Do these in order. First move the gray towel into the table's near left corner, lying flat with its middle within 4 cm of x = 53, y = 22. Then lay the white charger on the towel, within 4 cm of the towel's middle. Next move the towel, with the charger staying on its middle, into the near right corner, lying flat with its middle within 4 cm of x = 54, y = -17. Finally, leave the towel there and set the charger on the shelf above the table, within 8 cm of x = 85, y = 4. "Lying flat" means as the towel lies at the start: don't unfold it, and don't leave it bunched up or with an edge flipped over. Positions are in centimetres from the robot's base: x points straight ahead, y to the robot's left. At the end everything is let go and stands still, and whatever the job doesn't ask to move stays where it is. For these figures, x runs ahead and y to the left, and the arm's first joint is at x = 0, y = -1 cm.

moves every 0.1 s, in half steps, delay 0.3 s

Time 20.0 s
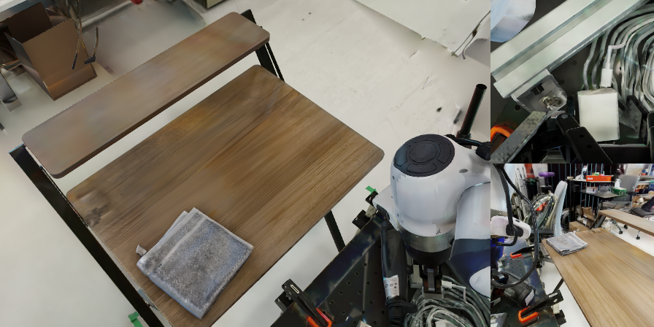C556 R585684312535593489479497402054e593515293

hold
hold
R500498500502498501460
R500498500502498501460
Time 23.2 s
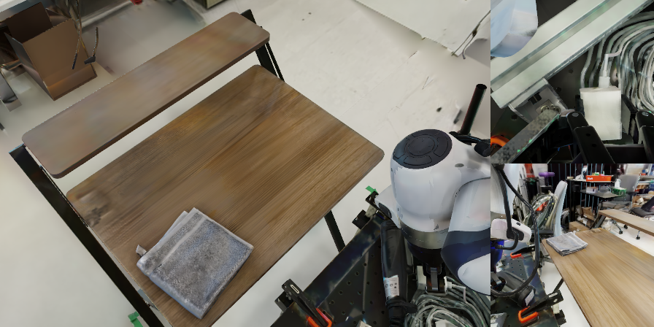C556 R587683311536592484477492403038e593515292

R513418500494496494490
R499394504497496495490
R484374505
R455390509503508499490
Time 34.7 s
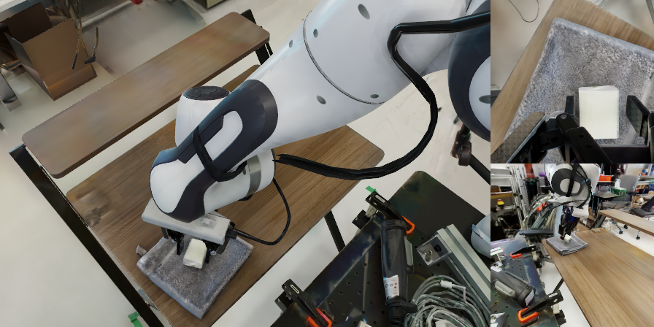C556 R475691325489593465404499528059e554544309

R470468450514518490508
R466482441514520488500
R458502434524522484500
R457516438529526482500
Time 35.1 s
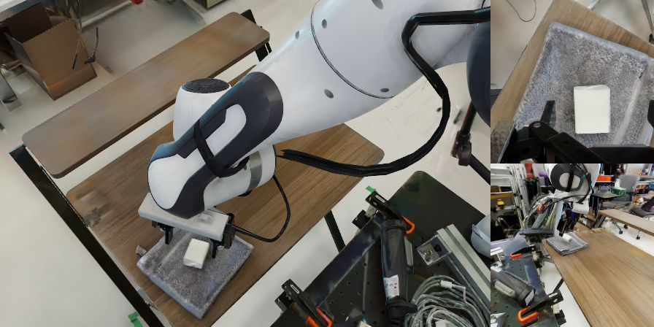C556 R474686325488594467405498530090e555541307

R467520458526522485500
R465530459526524485500
R466538468526524485500
R466546476525522487500
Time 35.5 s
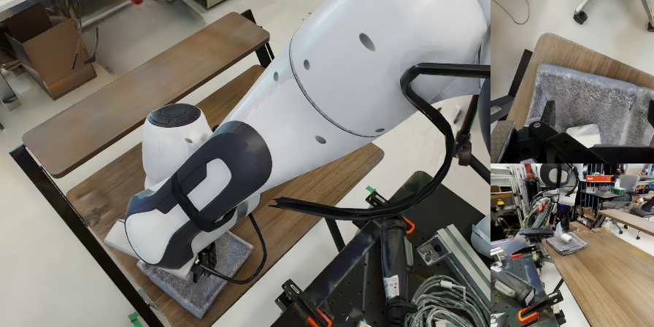C556 R467685313490597476408501540090e551539297

R468542488520516490500
R466542494517512493500
R468540500517512493500
R470538503517512493500
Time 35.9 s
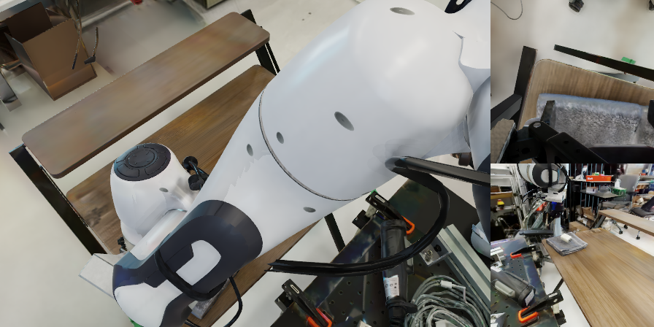C556 R463687305495599486414502550090e546540287

R470536501516510495500
R471534499514508494500
R472532502514506496500
R473530504512506495500
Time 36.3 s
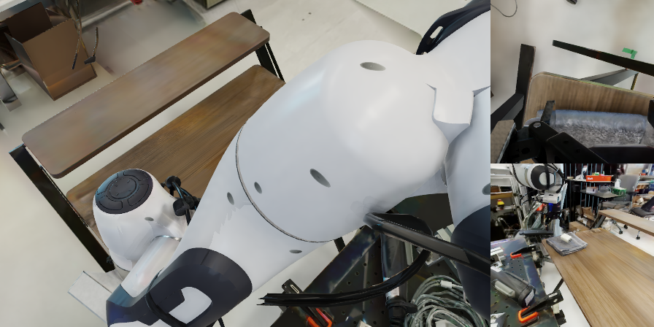C556 R461691302497600492417502556090e542543282

R473530504512504495500
R475528505512504495500
R479524506510502495500
R483520507509502497500
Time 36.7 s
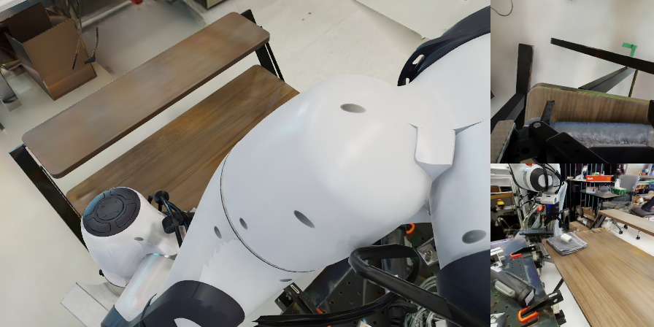C556 R459693300498600495419501559090e539546279

R486518510508500496500
R488516513508500496500
R488514513508500496500
R488514511508500496500
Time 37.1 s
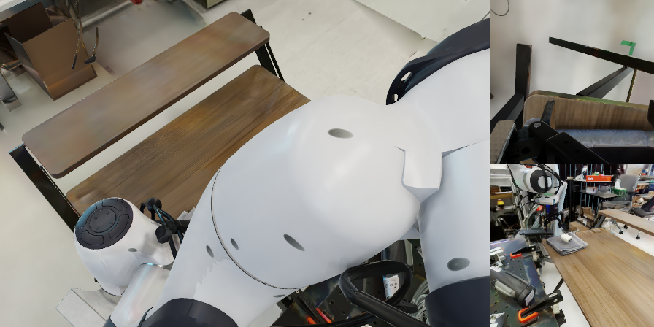C556 R458694299499600497420501560090e538547277

R489514507505498497500
R493512502
R497506501
hold
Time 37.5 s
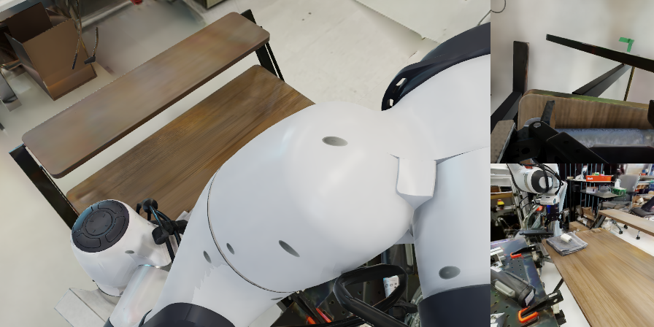C556 R457695301499600499420500561090e537548277

R501496503
R502496501
R503496499
R503496497
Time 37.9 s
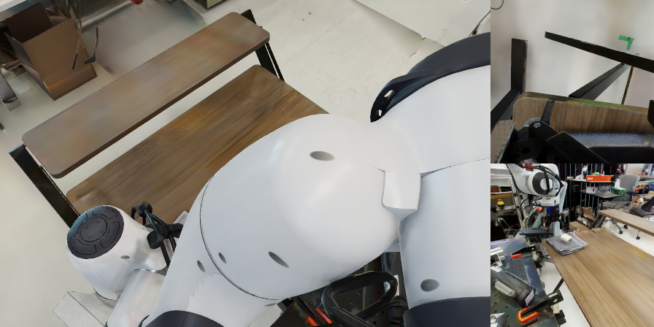C556 R456697301500600500420500560090e536550276

R503496497
R503496497
R503496497
R503496497
R503496497
R503496497
R503496497
R503496497
R505498497
R505498497
R504500499
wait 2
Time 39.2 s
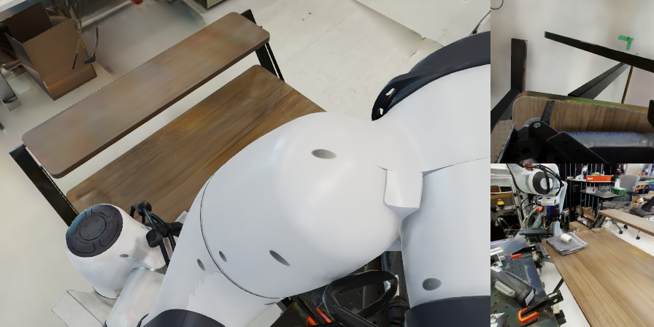C556 R456696301500600500420500560090e536550276

hold
hold
hold
R497512501
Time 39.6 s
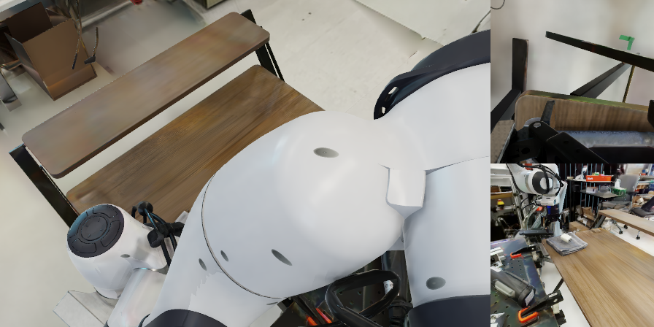C556 R457696301500600500420500560090e537549276

R497522501
R497528501
R495534503
R500530515
R505526525
R518520550501502503500
R533516569501504503500
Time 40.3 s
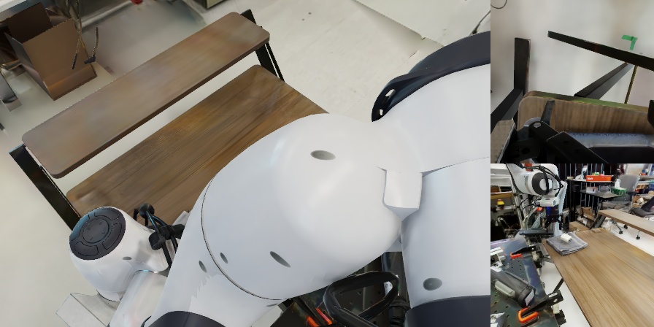C556 R458698300501600500420501560090e536550276

R544512581
R534508565
R536502564501504504500
R538498565501508504500
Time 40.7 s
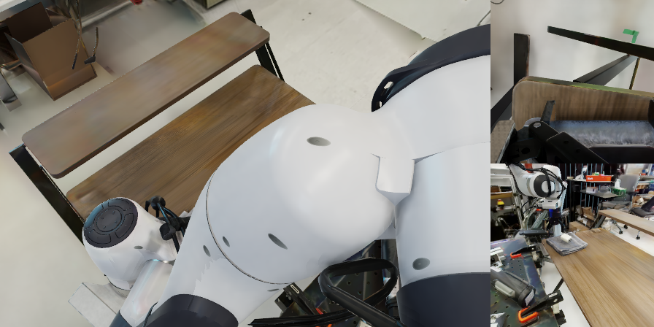C556 R461700306502600500421501561090e537550279

R547498571499510504500
R536498558499508504500
R539498561499506504500
R541498561499508504500
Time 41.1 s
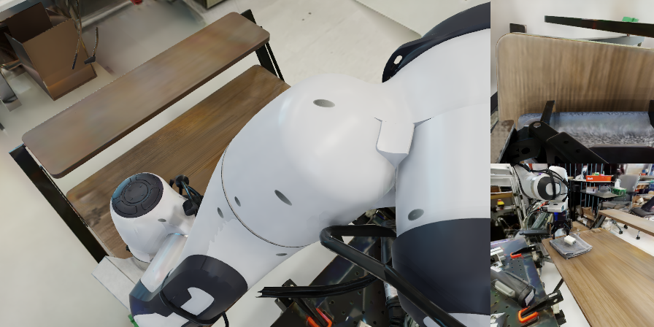C556 R469701318502600500423501564090e538549285

R548498568499508504500
R538500552499508504500
R543500556501508504500
R546500559501508504500
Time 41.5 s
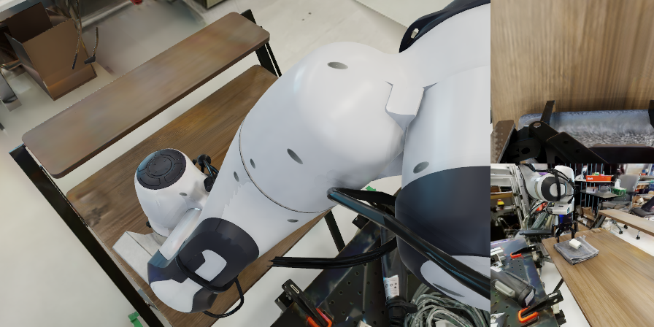C556 R475700327502600500425502567090e540548289

R552500567501508504500
R541498555501506504500
R546498559501506504500
R550498560501506504500
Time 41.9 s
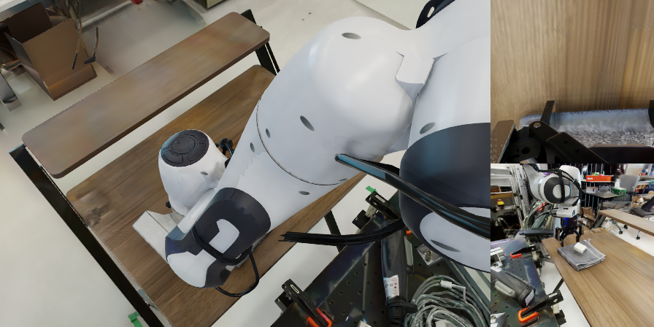C556 R482701335502600500428501569090e543547294

R557498566501506504500
R544498554499504504500
R547498557499504504500
R549500557501504504500
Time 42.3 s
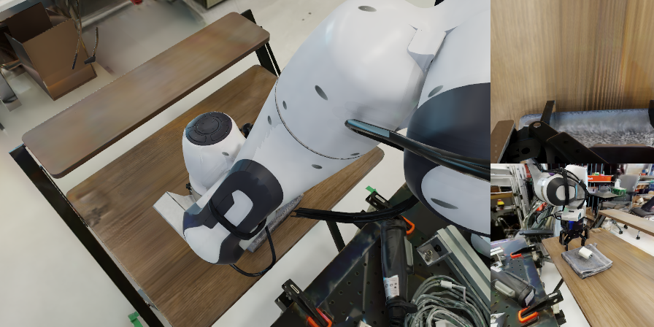C556 R490701344502600500430501571090e546546298

R558500562501506504500
R545500550501504504500
R548500553
R549500556501504504500
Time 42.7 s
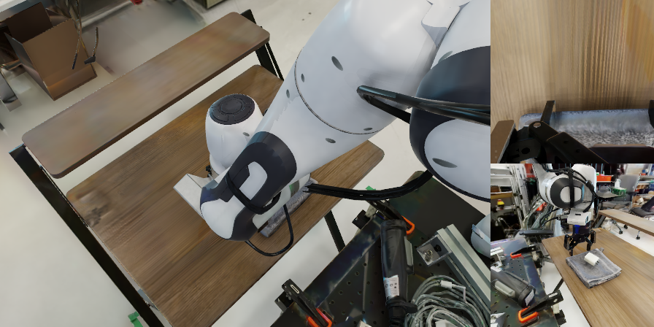C556 R498700353502600500431502573090e549545303

R558500562
R545500550
R549500551
R552500554
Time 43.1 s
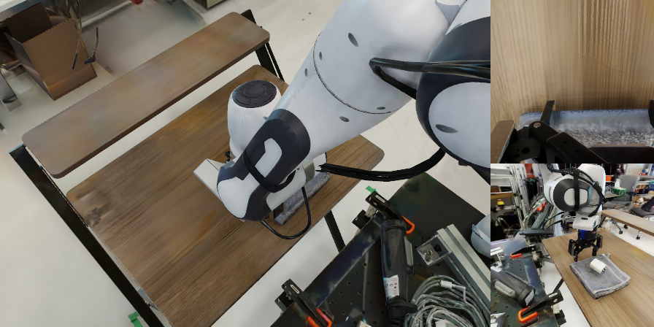C556 R506701360502600500433502574090e552545307

R560502561
R547502551
R551502552
R552502554501502504500
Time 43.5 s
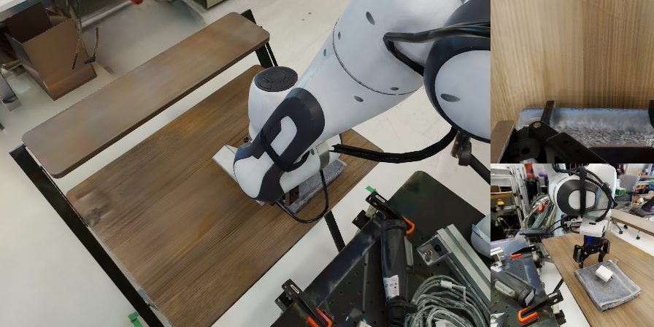C556 R515701368502600499433502574090e556544312

R560502561
R546502552
R528502538
R507502523
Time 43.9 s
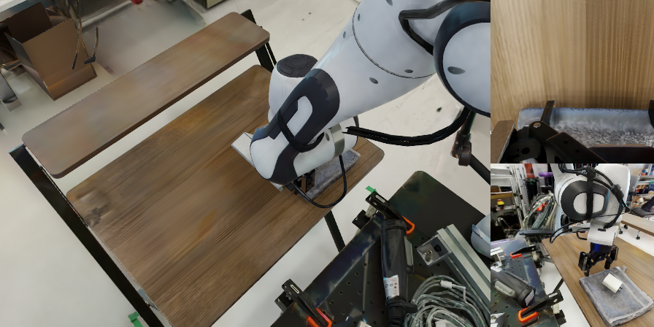C556 R524701375502600499433502575090e560544316

R484488503
R469474492
R480446498506498500500
R494424505508496496500
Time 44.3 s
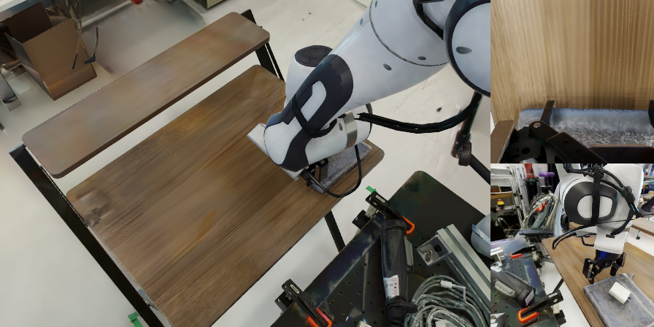C556 R530701380501600499434502575090e563544319

R524422518514490488500
R547430530521484481500
R562446536526480477500
R565462540529478476500
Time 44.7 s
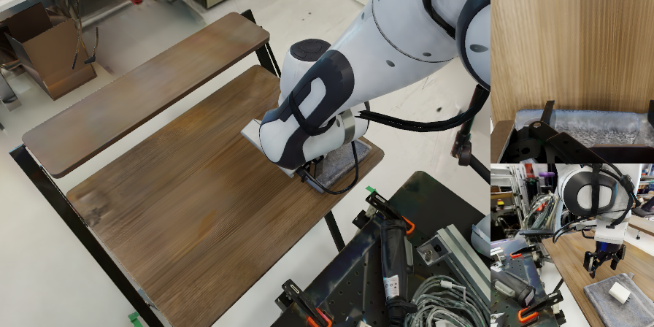C556 R526695380500600501431499573090e563541316

R560476542530478478500
R552484542528480479500
R544490539524484484500
R527494534518488489500
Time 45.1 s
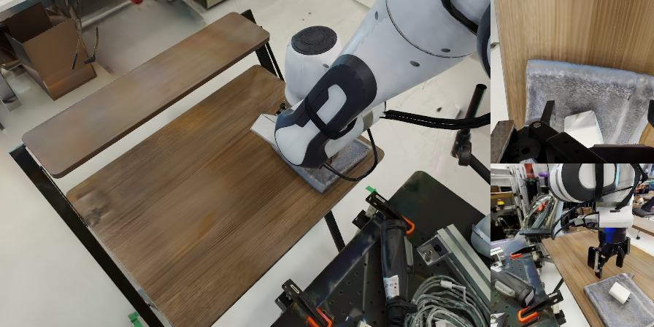C556 R535686385510599513424500564090e563536309

R521500534518490491500
R516502535518492491500
R514502534517492493500
R512504533515492492500
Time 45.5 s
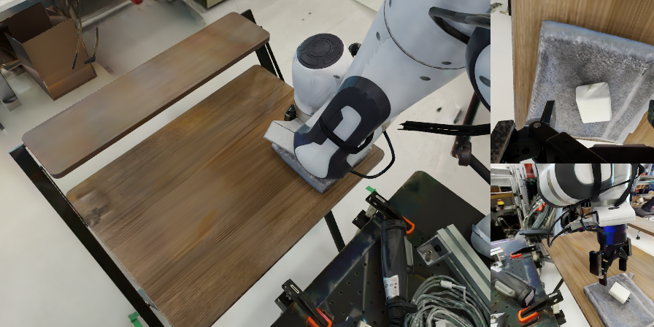C556 R542684389517596523418501557090e559536305

R512502533514492494500
R512500535514492494500
R510500535514492494500
R507500530513494493500
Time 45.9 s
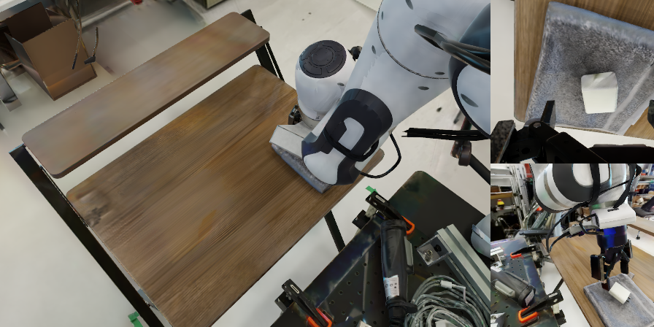C556 R545684390519594527416501554090e557537304

R500500525512496495500
R497500522509498497500
R493498521509498499500
R493498521508498501500
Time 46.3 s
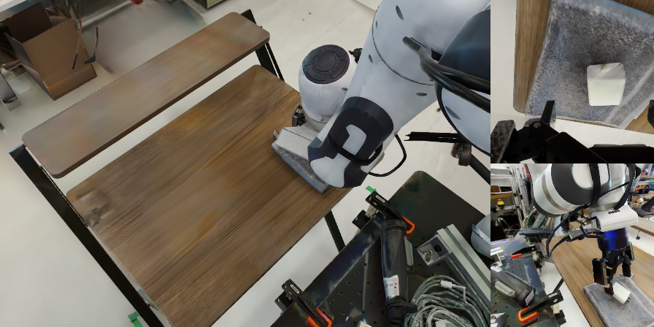C556 R547685392520593531414502552090e555538303

R495496523508498501500
R495496522508498501500
R496498518507500498500
R496500513
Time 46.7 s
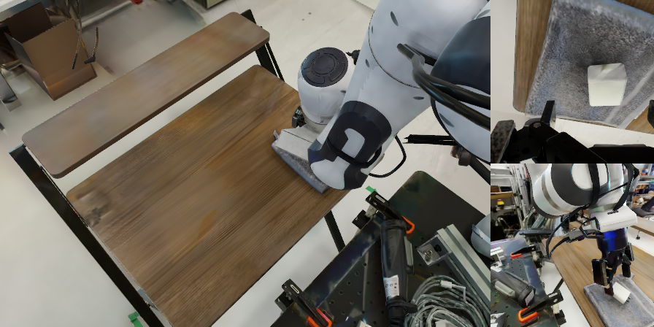C556 R547685393520592532414501551090e554539302

R493502508
R493502508
R498500506
R501500504
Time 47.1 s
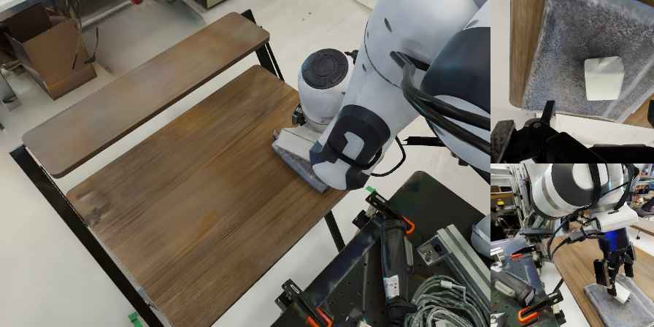C556 R547684394521592534414500551090e553539302

hold
hold
hold
hold
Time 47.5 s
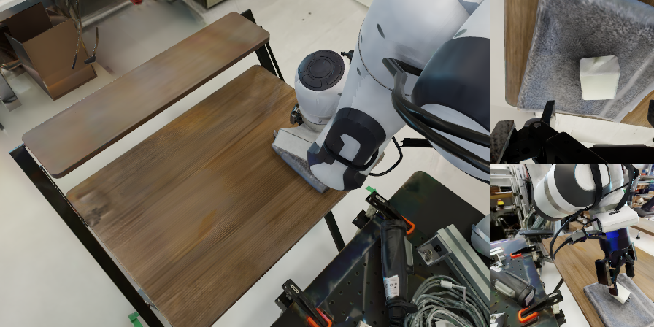C556 R546685395521591535414500551090e552540302

R498510493499498502500
R495520490497494501500
R493526487497492501500
R494528486497492501500
R495528490
R498526493
R497526495
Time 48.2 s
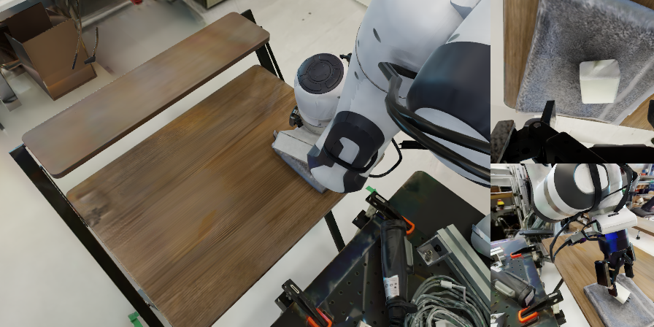C556 R546686395521591536413501550090e551541302

R497526497
R496524499
R496518501
R496512501
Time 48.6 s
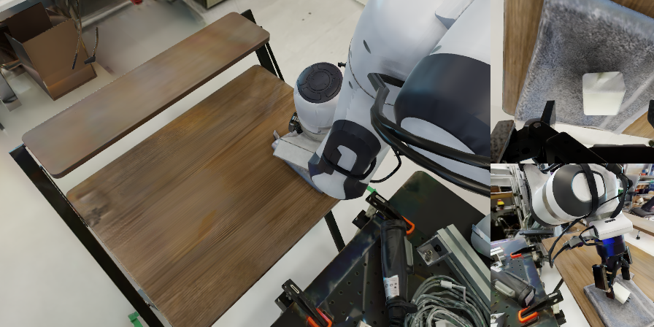C556 R546689394521591536412501548090e550543302

R494508500
R494506500
R496506501
R498504499
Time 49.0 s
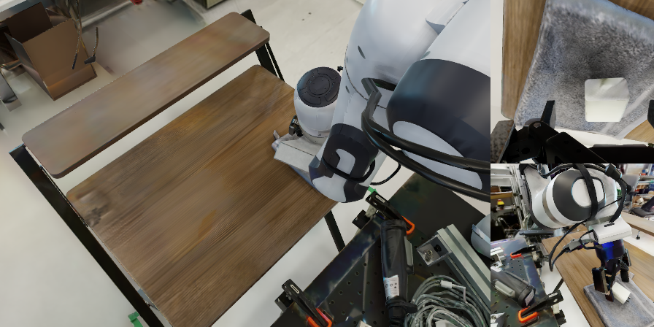C556 R546691393521591536412501548090e549545304

hold
hold
hold
R501500498500500500460
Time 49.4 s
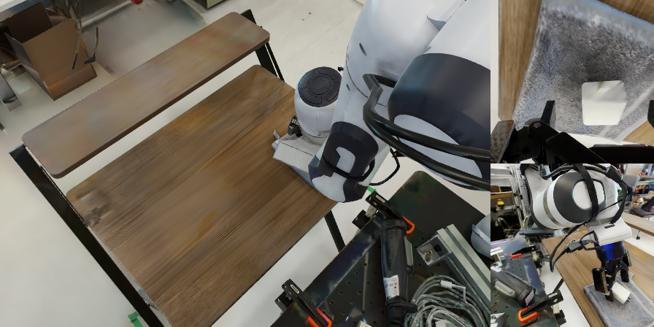C556 R546692394520591535412500548090e550545304

R500498500500500500460
R500498500500500500460
R500498500500500500460
R500498500500500500460
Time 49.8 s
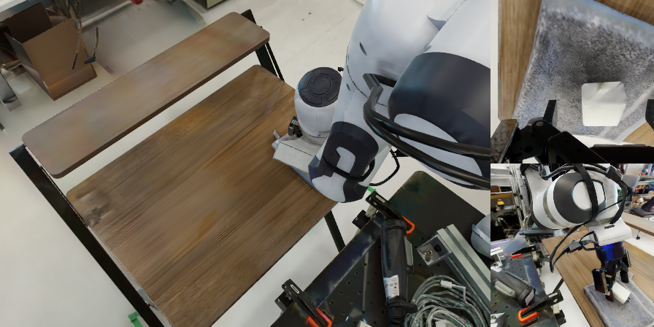C556 R546692394519592535412500548082e550545305

R500498500500500500460
R500498500500500500460
R500498500500500500461
R501500498501500498463
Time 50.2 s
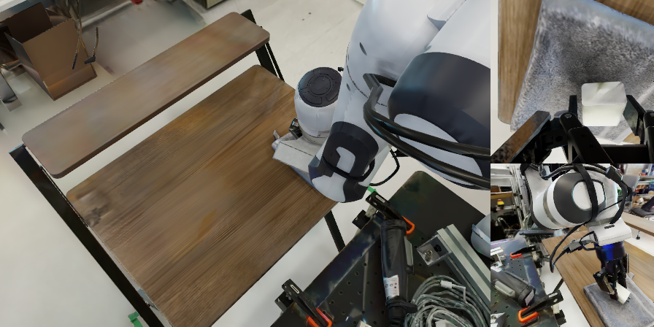C556 R545692394519592535412500548040e550545305

R501500498501500498463
R501500498501500498463
hold
hold
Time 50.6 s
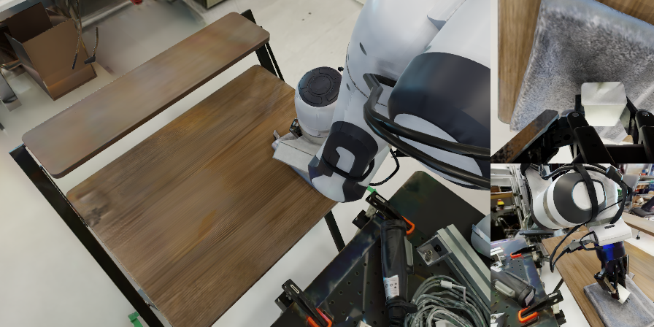C556 R546692394519592535412500548038e550545305

hold
hold
R506500502
R506498502
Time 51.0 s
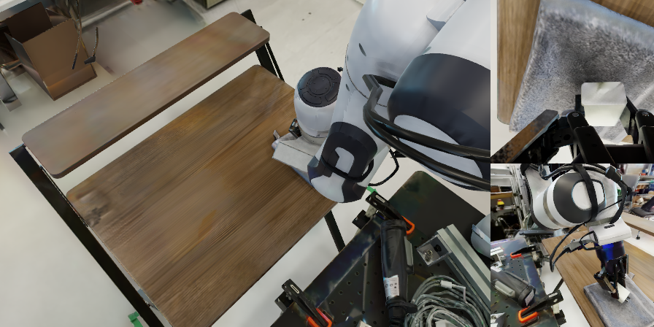C556 R545692393519592535412500548038e550545304

R504498501
hold
hold
hold
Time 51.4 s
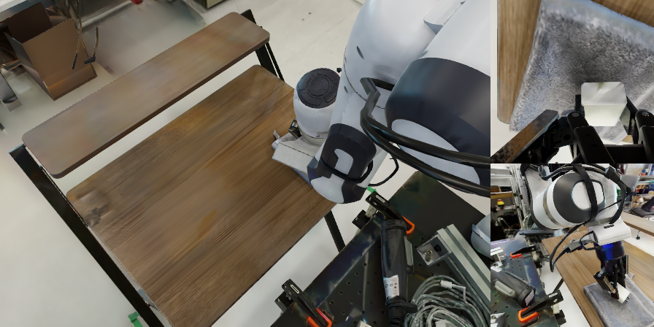C556 R545692394520591536412500548038e549545304

hold
R501480498
R501460498
R477422505499490502490
R456388507499480502490
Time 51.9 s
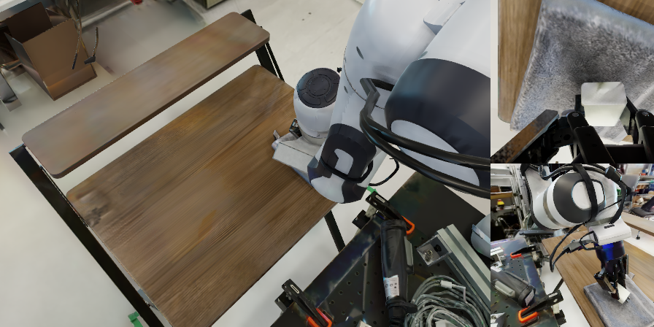C556 R546692394520591536412501548038e549545304

R427374512497472503490
R407374515495468503490
R402398517495468503490
R405424522497472501490
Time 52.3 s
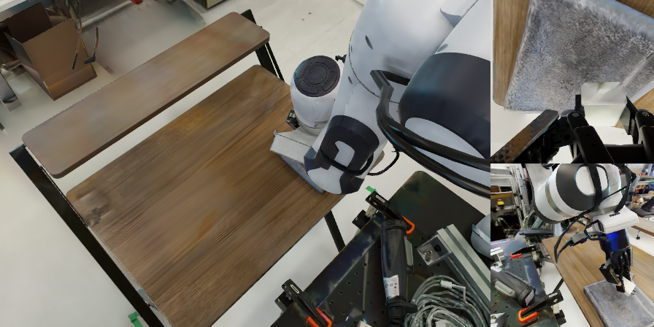C556 R542684396519591538410500544038e551541301

R406446525498474499490
R437470520498480499490
R437474526498480499490
R433472531498480499490
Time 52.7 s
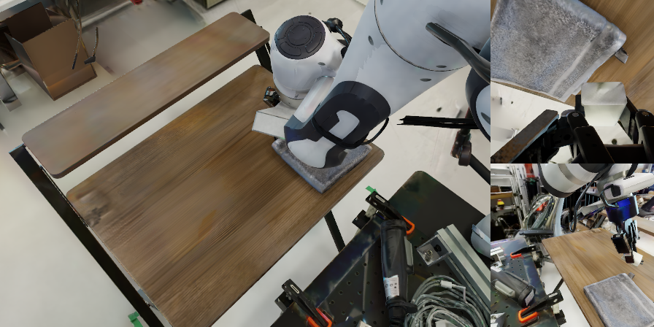C556 R528669399513591539405500531038e557534298

R421468538500478500490
R437474533500484500490
R433474533500484500490
R428476536500482500490
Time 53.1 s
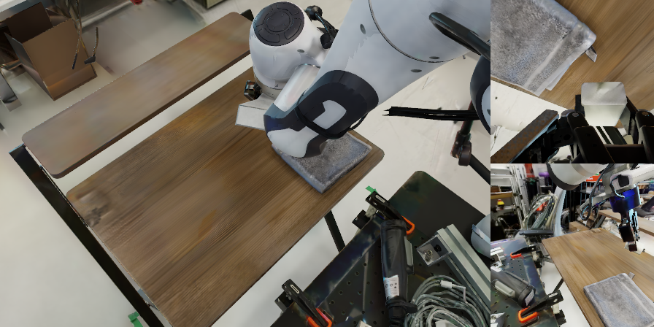C556 R518665401509591539402500522038e557534299

R416476540500480500490
R434482536500484500490
R429484538500484500490
R425486539500484500490
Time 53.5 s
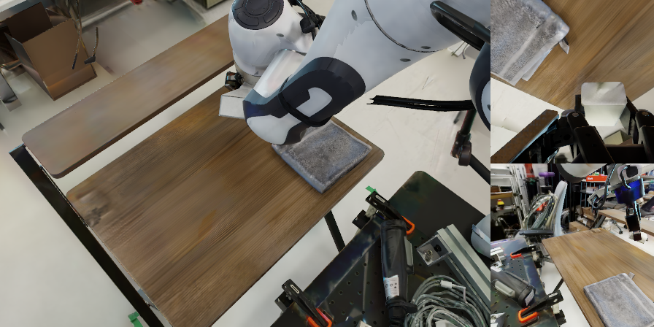C556 R508661403506591540401500514038e557534300

R411484543500482500490
R430488536499486502490
R427490540499484502490
R422492542499482502490
